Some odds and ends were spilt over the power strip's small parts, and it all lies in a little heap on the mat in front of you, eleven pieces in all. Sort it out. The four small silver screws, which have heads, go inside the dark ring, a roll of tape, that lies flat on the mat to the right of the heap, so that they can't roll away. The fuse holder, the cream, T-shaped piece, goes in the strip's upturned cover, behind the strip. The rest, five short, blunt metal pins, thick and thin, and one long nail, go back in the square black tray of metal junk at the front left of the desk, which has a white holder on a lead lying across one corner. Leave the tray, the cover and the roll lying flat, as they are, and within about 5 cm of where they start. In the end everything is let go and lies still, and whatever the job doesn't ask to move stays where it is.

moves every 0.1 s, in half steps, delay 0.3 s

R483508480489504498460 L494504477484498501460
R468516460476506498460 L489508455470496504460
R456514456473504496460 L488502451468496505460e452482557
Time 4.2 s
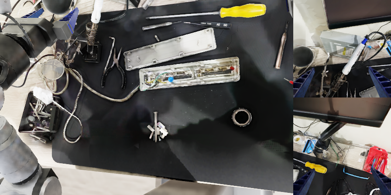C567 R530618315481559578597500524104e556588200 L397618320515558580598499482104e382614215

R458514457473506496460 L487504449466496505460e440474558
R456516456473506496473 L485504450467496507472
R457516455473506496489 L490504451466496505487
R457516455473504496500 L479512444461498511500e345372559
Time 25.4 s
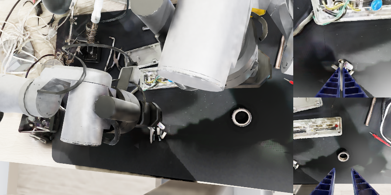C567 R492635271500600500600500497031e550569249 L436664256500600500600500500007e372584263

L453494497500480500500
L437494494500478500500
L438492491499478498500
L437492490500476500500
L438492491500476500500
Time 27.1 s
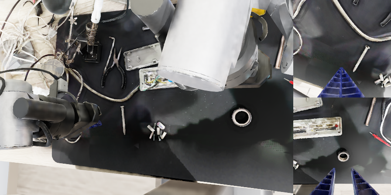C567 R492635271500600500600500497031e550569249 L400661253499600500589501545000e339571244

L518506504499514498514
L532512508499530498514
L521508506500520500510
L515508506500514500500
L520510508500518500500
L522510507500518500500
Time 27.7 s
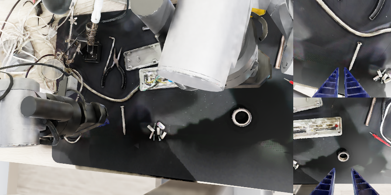C567 R492635271500600500600500497031e550569249 L404662254501600500594499534013e342574246

L516508505501514502500
L508504504501508502500
L506504504500508500500
L508504504500510500500
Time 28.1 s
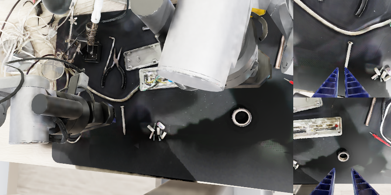C567 R492635271500600500600500497031e550569249 L408664255501600500598499522013e345576249

L511504502500512500500
L511504502501512502500
L510506503501510502500
L506504504500508500500
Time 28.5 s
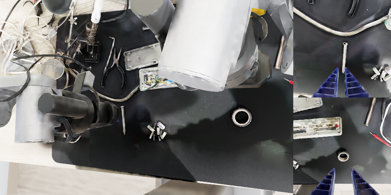C567 R492635271500600500600500497031e550569249 L410665255501600500599499515013e347577251

hold
hold
hold
hold
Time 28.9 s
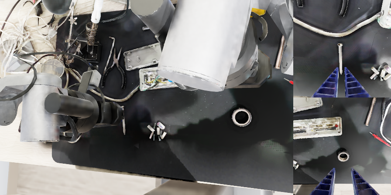C567 R492635271500600500600500497031e550569249 L412665256501600500600499509013e349578252

L498514501500500500505
L496528501500498500505
L495530497
L499526496
L501520497
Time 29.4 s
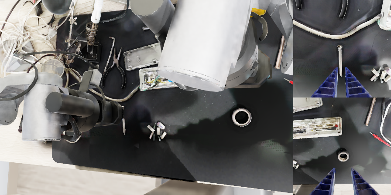C567 R492635271500600500600500497031e550569249 L412667257501600500600499509016e349578252

L499514498
L499510498
L499508498
L501504497500500500494
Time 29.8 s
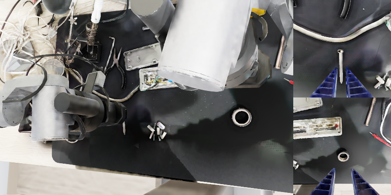C567 R492635271500600500600500497031e550569249 L412672257501600500600499510018e350581251

L499502498500500500494
L501502496500500500491
L499502496500500500492
L501500497498500501494
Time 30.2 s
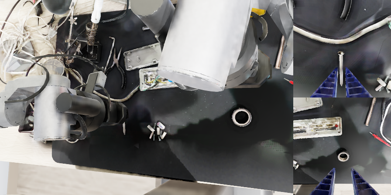C567 R492635271500600500600500497031e550569249 L412673257501600500600499510015e350581251

L501500497498500501495
hold
hold
L498492501500500500504
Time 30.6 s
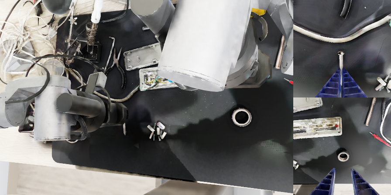C567 R492635271500600500600500497031e550569249 L412673256501600500600499510005e350581251

L498482501
L501458502
L503442503
L504462505
L501488504e497502497
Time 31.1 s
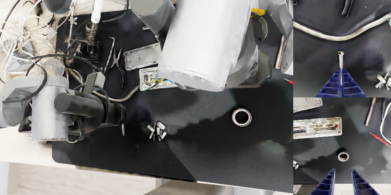C567 R492635271500600500600500497031e550569249 L411670256500600499599500510005e350580251

Le498506494
hold
hold
hold
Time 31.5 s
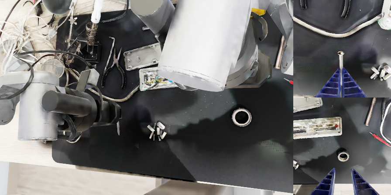C567 R492635271500600500600500497031e550569249 L411665256500600500600500510005e349578252

L478494497500488500500
L455490492500476500500
L439490489500472500500
L439490489500472500500
L437490490500472500500
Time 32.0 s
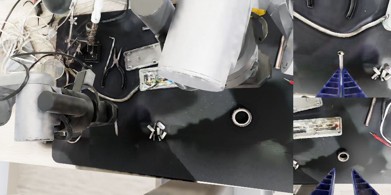C567 R492635271500600500600500497031e550569249 L408664256500600500599500516005e346576250

L437490490499472498500
L435490488500472500500
L435490490500472500500e464454451
L437490490500472500500e469450451
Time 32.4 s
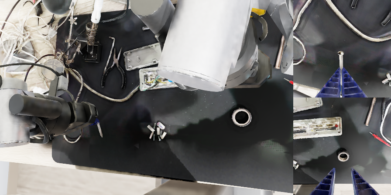C567 R492635271500600500600500497031e550569249 L395662254500600500593500536005e336568241

L435490490500470500500
L435490490498472501500
L434492493498472501500
L433496495500470500500
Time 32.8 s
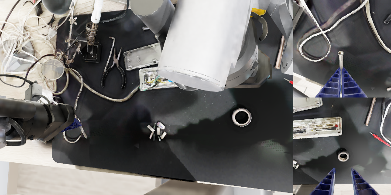C567 R492635271500600500600500497031e550569249 L382660252500600500584499555005e328557232

L431498496500470500500
L430500498501472502500
L429502501501472502500
L430506500498470501500
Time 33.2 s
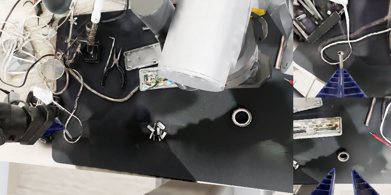C567 R492635271500600500600500497031e550569249 L369658251501600500570499571005e325544225

L429506501499470503500
L427506503501472502500
L429506501500472500500
L427510503501470502500
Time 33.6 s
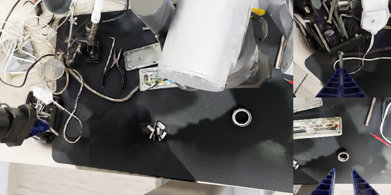C567 R492635271500600500600500497031e550569249 L355659251501600500554500584005e325536222

L429514503501470502500
L441526501499472503500
L452536501499472503500
L477524499500482500500
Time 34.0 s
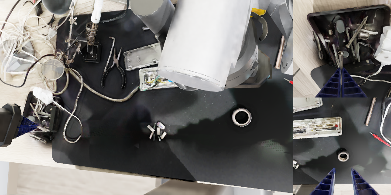C567 R492635271500600500600500497031e550569249 L342660251502600500535499594005e325533221

L487520498501494502500
L496524501
L499518498500498500514
L497506499500498500507
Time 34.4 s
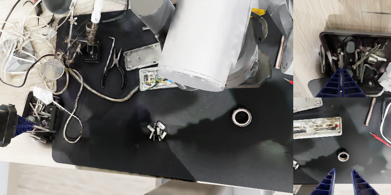C567 R492635271500600500600500497031e550569249 L334666252501600500520500598005e325537221

L496492499
L498484501
L498464501
L501448502
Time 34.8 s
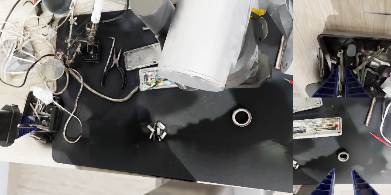C567 R492635271500600500600500497031e550569249 L334668252501600500520500598013e325539221

L499466503
L501490504
hold
hold
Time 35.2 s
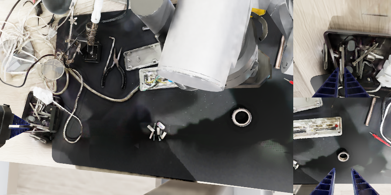C567 R492635271500600500600500497031e550569249 L334661251500600499519500598012e325533221

hold
L526498502500504500500
L551496500500506500500
L571496497501508497500
L573494497499510498500
L575494496499510498500
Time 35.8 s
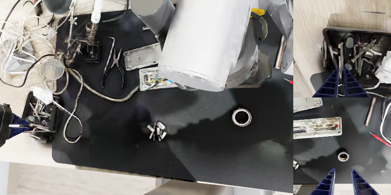C567 R492635271500600500600500497031e550569249 L337660251500600500520500598012e326532221

L573494498502508499500
L573494497500508500500
L575496498499510498500
L574498500499510498506
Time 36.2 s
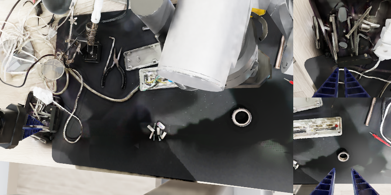C567 R492635271500600500600500497031e550569249 L351659251500600500526500597012e325535222

L573498498499508498506
L572500501502508499500
L572502501502510499500
L571504499499510498500
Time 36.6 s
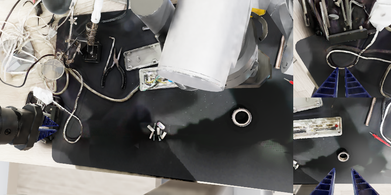C567 R492635271500600500600500497031e550569249 L366659250500600499532501595015e325542224

L570504502499508498500
L570506502500508500500e519580519
L571508499500508500500e525584519
L571508499501508497500
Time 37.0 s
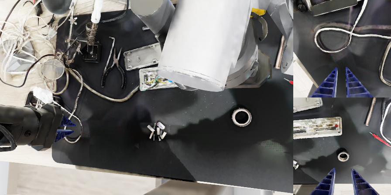C567 R492635271500600500600500497031e550569249 L380659250500600499537500593017e327554228

L570508502502508499500
L570508500500508500500
L570508500500508500500
L566510501500508500500
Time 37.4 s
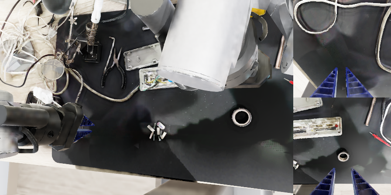C567 R492635271500600500600500497031e550569249 L395661250501600500543500590017e333570233

L568510500500508500500
L566510503501508502500e561554526
L564510502500508500500e561546524
L538506500
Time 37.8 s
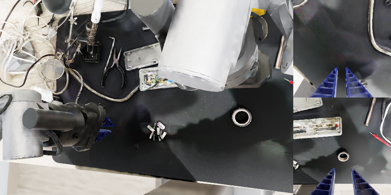C567 R492635271500600500600500497031e550569249 L410663250501600500548500588017e343582240

L530506500501502502500
L534506501501504502500
L536506500
L524504502500504500500e525498525
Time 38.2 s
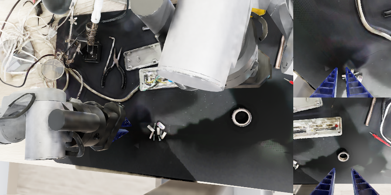C567 R492635271500600500600500497031e550569249 L421664250501600500552499586017e353590244

L519504500e522494526
L518504502
L515504501
L513502500
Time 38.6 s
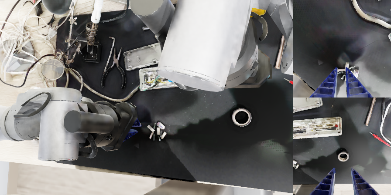C567 R492635271500600500600500497031e550569249 L427665250501600500554500584017e359592248

L511502501
L511502501e515492520
L509502501e514488523
L507502502
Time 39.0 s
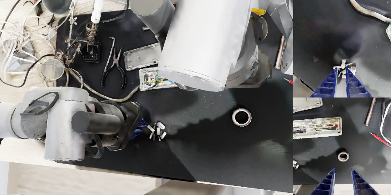C567 R492635271500600500600500497031e550569249 L430665250501600500554499584017e362593250

L504502501
hold
hold
hold
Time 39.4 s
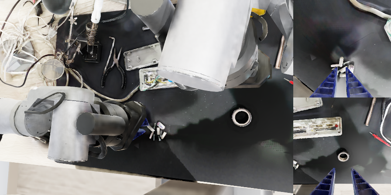C567 R492635271500600500600500497031e550569249 L432666250501600500554499584017e364591252

L499514498500498500500
L501526497500496500500
L498530494
L499526496
L497518499
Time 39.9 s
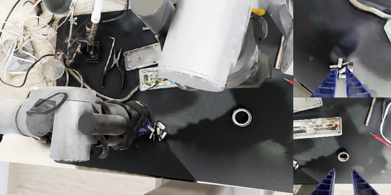C567 R492635271500600500600500497031e550569249 L432667251501600500554499584017e364592252

L499514498
L499510498
L499508496
L499504498500500500494
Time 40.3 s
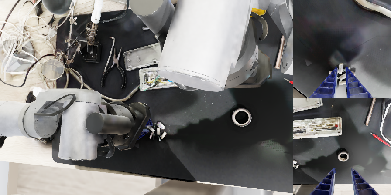C567 R492635271500600500600500497031e550569249 L432672250501600500553499585017e365593251

L499502498498500501494
L499502498498500501491
L500502500500500500492
L501500502500500500494
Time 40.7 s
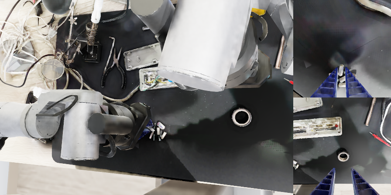C567 R492635271500600500600500497031e550569249 L432673250501600500553500585014e365594250

L500500500500500500495
L500500500500500500495
L500500500500500500495
L499492498500500500504
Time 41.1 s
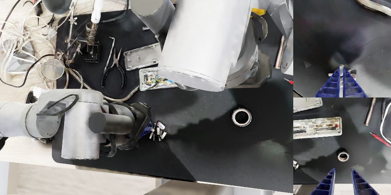C567 R492635271500600500600500497031e550569249 L432673250501600500553500585007e365594250

L499482498
L498460501
L499442504
L502462506
L502488506
hold
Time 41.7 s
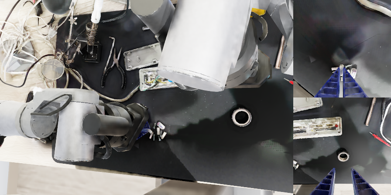C567 R492635271500600500600500497031e550569249 L432667249501600499553500585007e364593251

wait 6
L475498500
L449494500
L437494496
L437494496
